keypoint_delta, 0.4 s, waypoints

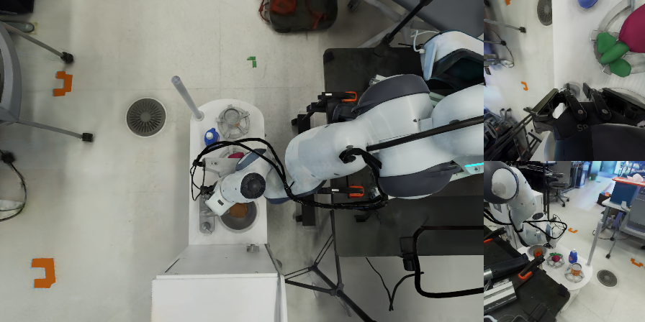R -115 989 15, -42 91 -2, 91 42 5, 37. Camera 1035, 0 99 13, 100 0 0

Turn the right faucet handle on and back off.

R489498500504502490493498509
